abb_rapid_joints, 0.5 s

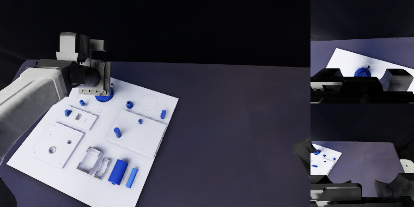R joints 1 72 72 -43 0 0, 332 -245 233, 74 2 -68, 2 -100 0, 73. L joints -3 138 114 -29 0 0, 577 218 32, 61 -4 -79, -6 -100 1, 44. Camera 225 9 538, 53 5 -85, 5 -100 -3
T_ROB_R: MoveAbsJ [1.0,72.0,72.1,-42.7,-0.1,-0.4], vmax, fine, tool0;
T_ROB_R: g_MoveTo 73.3;
T_ROB_L: MoveAbsJ [-3.2,138.0,114.1,-28.7,0.5,-0.1], vmax, fine, tool0;
T_ROB_L: g_MoveTo 43.6;

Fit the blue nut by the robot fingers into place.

T_ROB_L: MoveAbsJ [-9.3,118.7,94.1,-17.7,0.6,0.2], vmax, fine, tool0;
T_ROB_L: g_MoveTo 42.9;
